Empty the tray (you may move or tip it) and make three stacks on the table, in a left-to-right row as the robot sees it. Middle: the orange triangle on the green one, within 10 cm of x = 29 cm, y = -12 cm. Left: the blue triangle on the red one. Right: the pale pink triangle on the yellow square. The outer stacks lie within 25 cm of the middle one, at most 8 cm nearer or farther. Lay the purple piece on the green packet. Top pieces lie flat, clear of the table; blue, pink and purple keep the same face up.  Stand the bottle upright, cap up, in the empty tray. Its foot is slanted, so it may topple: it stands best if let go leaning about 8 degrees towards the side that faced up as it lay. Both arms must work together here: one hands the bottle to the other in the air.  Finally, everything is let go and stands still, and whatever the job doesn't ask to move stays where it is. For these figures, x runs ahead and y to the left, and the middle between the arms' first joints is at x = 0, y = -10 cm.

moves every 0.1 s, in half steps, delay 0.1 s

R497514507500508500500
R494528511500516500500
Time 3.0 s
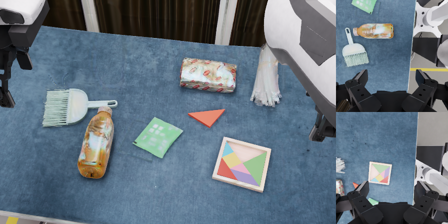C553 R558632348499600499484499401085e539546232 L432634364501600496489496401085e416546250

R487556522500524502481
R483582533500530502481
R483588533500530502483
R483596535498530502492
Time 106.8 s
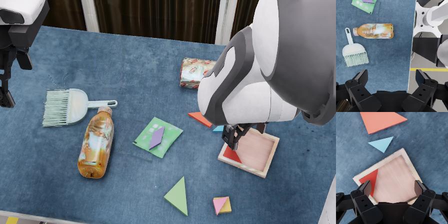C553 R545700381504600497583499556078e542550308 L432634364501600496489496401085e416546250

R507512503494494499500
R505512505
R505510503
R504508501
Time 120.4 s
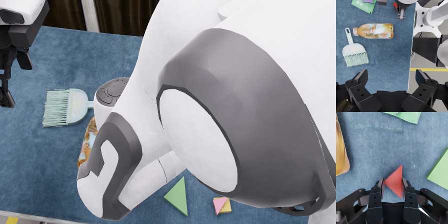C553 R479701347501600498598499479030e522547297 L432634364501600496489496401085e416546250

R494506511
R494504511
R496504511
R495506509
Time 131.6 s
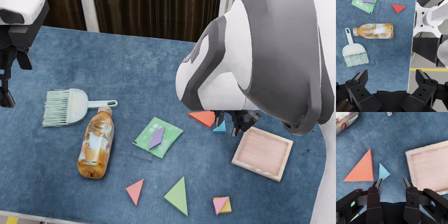C553 R534696387500600500577500436037e536550308 L432634364501600496489496401085e416546250

R489524532498514502500
R488524530498512502500
R490522528500508502500
R490520528500508502500
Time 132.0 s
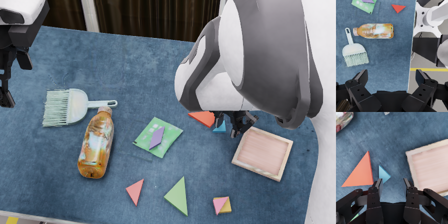C553 R534699388501600499574499433037e536552310 L432634364501600496489496401085e416546250

R490516528502506502500
R488514530502506502500
R489510532502506502500
R489508532502506502500
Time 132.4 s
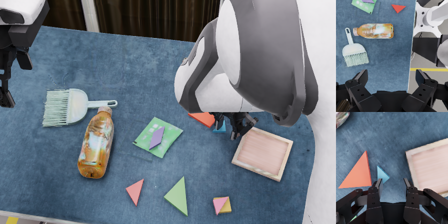C553 R534700388501600498574498433037e535552311 L432634364501600496489496401085e416546250

R489508532503506504500
R490508530503506504500
R490508526502506502500
R493508517
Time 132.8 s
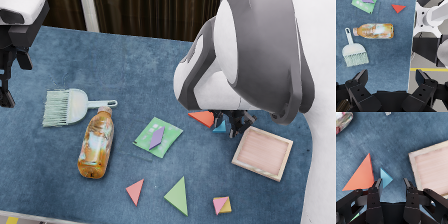C553 R533701390500600499573499432037e535553312 L432634364501600496489496401085e416546250

R495506509
R498502502
hold
R502496498
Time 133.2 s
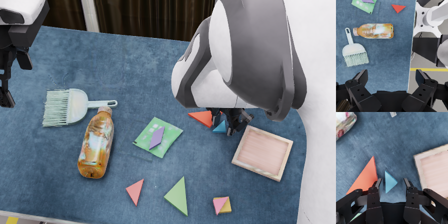C553 R532702392500600499572499431037e534555314 L432634364501600496489496401085e416546250

R502496498
R502496498
R502496498
R501496496
R501496496
R501496496
R501496496
R499500496
R500504498
R500508498
R500514498
R500516498
R499520496
R500516498
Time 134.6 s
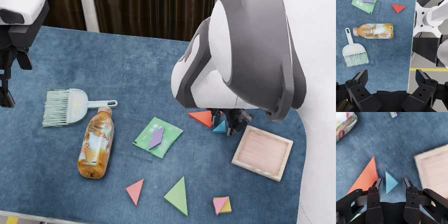C553 R532702392500600500572500430037e534555314 L432634364501600496489496401085e416546250

R500510498
R502508500
R502508500
R502508500
R502508500
R502508500
R500508500
R500506500
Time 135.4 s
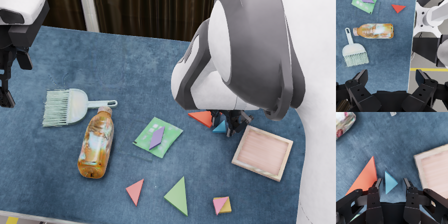C553 R532703392500600500572500430037e534555315 L432634364501600496489496401085e416546250

R500506500
hold
hold
hold
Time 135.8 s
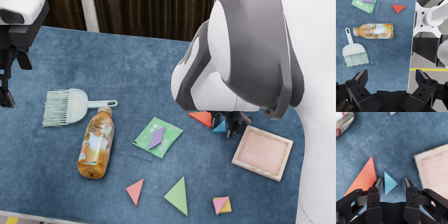C553 R532704391500600500572500430037e534555315 L432634364501600496489496401085e416546250

hold
R500498502500498500463
R500496502500498500463
R500494500500498500466
R502496498498500500474
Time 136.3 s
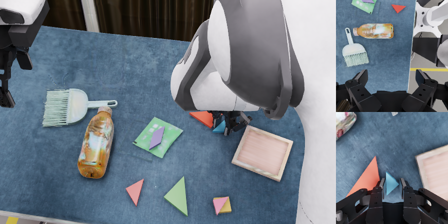C553 R532703392500600500572500430024e534555315 L432634364501600496489496401085e416546250

R503484491498500500479
R504470487498500500479
R504458487498500500479
R504448487
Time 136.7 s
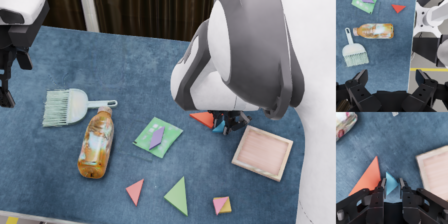C553 R532703392500600501572501430021e534555315 L432634364501600496489496401085e416546250

R492438475498502500490
R480432461496506499490
R458442440496510499490
R438454423494512499490
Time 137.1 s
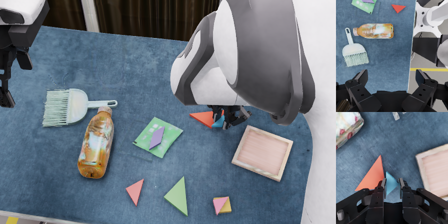C553 R530698392499600502571502429021e535553311 L432634364501600496489496401085e416546250

R435466419493512497490
R432474415493512497490
R434478415495512497490
R433478417497512496490
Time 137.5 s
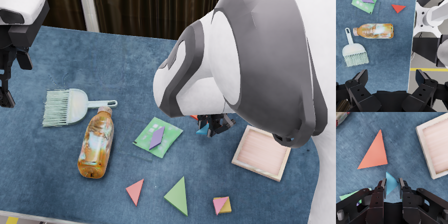C553 R520695384498600501567501425021e533549305 L432634364501600496489496401085e416546250

R452478435500510498490
R450478437500510498490
R446480436502510498490
R437482431502512498490
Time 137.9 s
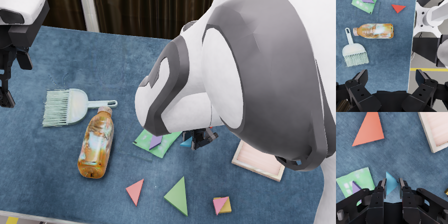C553 R510695374499600499562500422021e530547300 L432634364501600496489496401085e416546250

R448482441502510498490
R446482439502510498490
R446482437502510498490
R439482432502512498490
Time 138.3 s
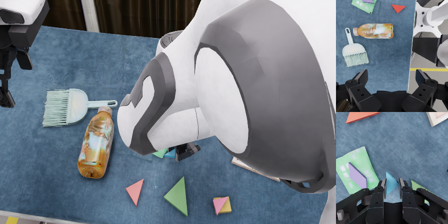C553 R502695368499600499559499419021e529546297 L432634364501600496489496401085e416546250

R451484443502508500490
R448484441504510499490
R446484439504510499490
R444484436502512498490
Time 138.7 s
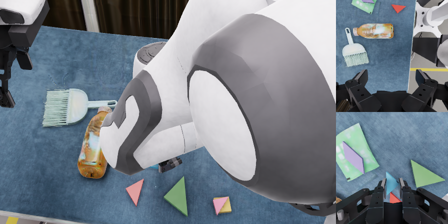C553 R493694360499600499555499417021e527545294 L432634364501600496489496401085e416546250

R451484445502510498490
R458492452502510498490
R469498458502510498490
R476502465502510498490
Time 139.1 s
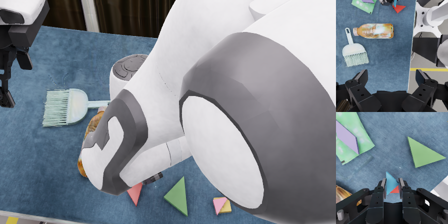C553 R484694353499600498551499414021e526545292 L432634364501600496489496401085e416546250

R483504470504510497490
R486508478504508497490
R491514481502508498490
R494516485502506498490
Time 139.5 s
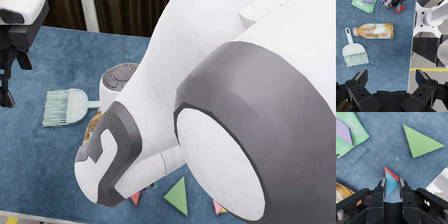C553 R481695350499600499548500412021e524545291 L432634364501600496489496401085e416546250

R496520488
R499522492
R499518492
R499516492
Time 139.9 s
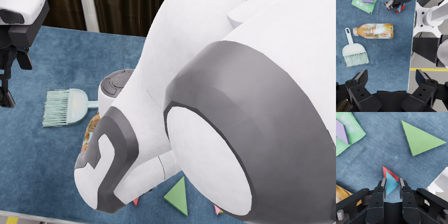C553 R480698349499600499546500411021e523546293 L432634364501600496489496401085e416546250

R497512494
R497508494
R497504494
R497502494
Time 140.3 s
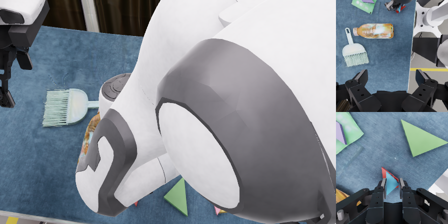C553 R481699349499600499546500411021e522546294 L432634364501600496489496401085e416546250

R497500494
R497500494
R497500496
hold
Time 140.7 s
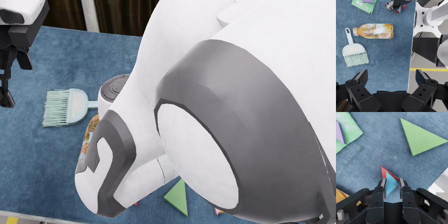C553 R480700348499600499546500411021e522547294 L432634364501600496489496401085e416546250

hold
R504500501
R504500501
hold
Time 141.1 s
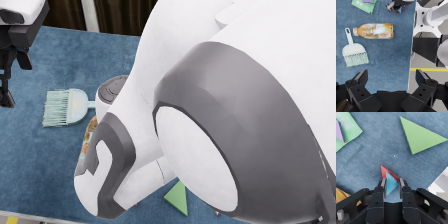C553 R480699348500600500545500411021e521547294 L432634364501600496489496401085e416546250

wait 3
R500508500 L506510501500492500500
R500516500 L513520504500484500500
R500516500500502500514 L525540506500468500500
R500512500500502500514 L538556510502454500500
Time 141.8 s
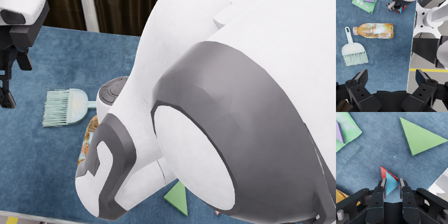C553 R480700348500600500546500411021e521547294 L432635364501600495493495400085e416546251

R500492500500500500514 L545568513502446502500
R502472498500500500508 L545574515502442502500
R512458512500504500500 L541574516502442502500
R522444523498506500500 L537574517502440500500
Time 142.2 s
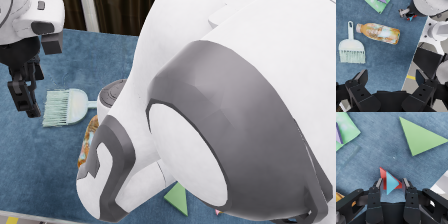C553 R480701348500600500545500411035e521547294 L439643365502600497517496402085e418544254

R541446540498510500534 L533568515502444500500
R557452554496512501534 L528562514502448500500
R560462560496510499532 L524554512502456500500
R565472565494510499524 L522548513502458500500
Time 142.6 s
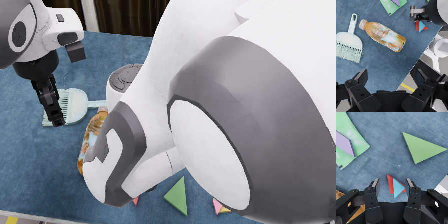C553 R485696354499600502539502408050e524545293 L444653366502600497542497409085e422542260

R563480569494508499515 L520546513502460500500
R564484573494506499507 L520548513502460502500
R545490556494504501500 L516538512502468500500
R545494558492504501500 L516538510502468500500
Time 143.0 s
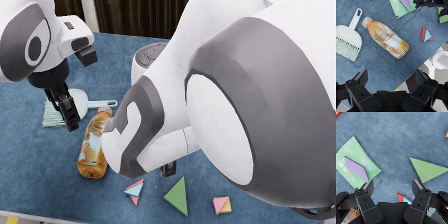C553 R495693364500600503533503406069e527545294 L447659367502600498558498419085e424541265

R546500562492504501500 L516540510502466500500
R553502571492506499500 L518544511502462500500
R541502558492504499500 L513538508502470500500
R544502562492504501500 L515540508500470500500
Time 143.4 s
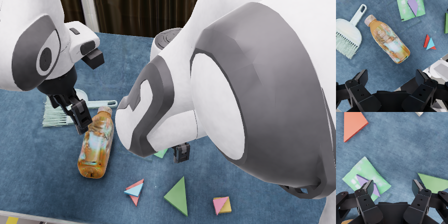C553 R502693373500600503529503404069e528546297 L449663368501600499570498428085e426540269

R545502566492506501500 L516540510500468500500
R552502573492506501500 L518544511502464500500
R542500560490504502500 L514538510502470500500
R544508562490504503500 L513540508502470500500
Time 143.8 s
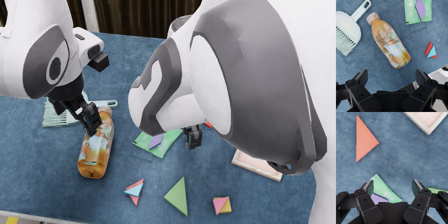C553 R510693382501600504525503403069e529548302 L451668368501600499579499439085e427539274

R544514564490506503500 L513542508502466500500
R547518572492506503500 L515544508502464500500
R540518561492504503500 L513538508500470498500
R533522556492506503500 L513544508500466498500
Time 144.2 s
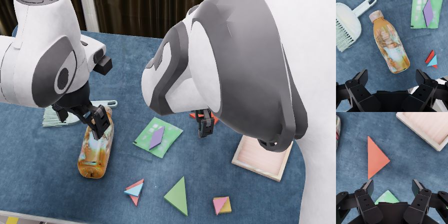C553 R517694390501600503520503402069e529551307 L453673369500600499587500451085e429539279

R526524549493506505500 L514546510502464500500
R521524543493506505500 L514546510502462500500
R515524534493506505500 L513546508500464500500
R508522525493504505500 L509544507500468500500
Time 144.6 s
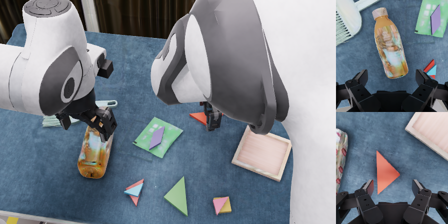C553 R523698397502600503515503401069e529554312 L454679369500600499594499466085e430539285

R503518518493502505500 L507538509500472500500
R498512514493500505500 L505530509502478500500
R496510511493500505500 L505526509502480502500
R496510511495500505500 L506524511502482502500
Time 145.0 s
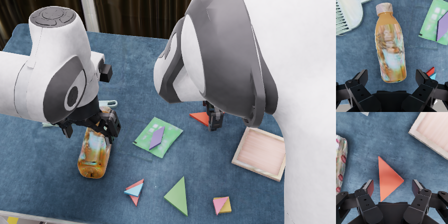C553 R524701398502600502513502401069e528557315 L455683369501600499598499479085e430539291

R495508509495500507500 L505522509502484502500
R493508507495498507500 L503520510502486500500
R493508509495498507500 L503518510502488500500
R493508509495498507500 L503512510502492500500
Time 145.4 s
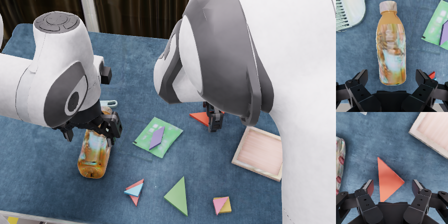C553 R524702398502600502512501401069e528558316 L455686369500600499599500486085e430539294

R493506509495498507500 L503510510
R491504509497496507500 L503506510
R491502509497496507500 L503504510
R491500509497496507500 L503504510
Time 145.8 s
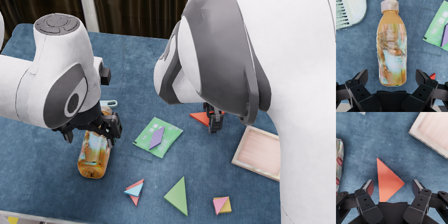C553 R525703398503600501512501401069e528558317 L455686369500600499599500488085e430539296

R491500509497496507500 L503504508
R491500509497496507500 L503504506
R493500509497498507500 L503502506
R497500505 L503500504
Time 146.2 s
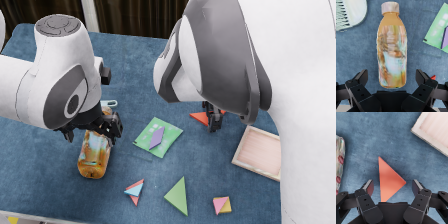C553 R524703399501600501513501401069e528559318 L456687370500600500599500489085e430540297

hold
hold
R497498496
R497498496
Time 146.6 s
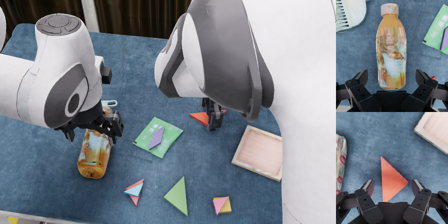C553 R524703400499600500513500401069e529559318 L456687370500600500599500489085e430540297

hold
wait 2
R505498495 L500516498
R509498491 L500532500
R509498491 L500550500
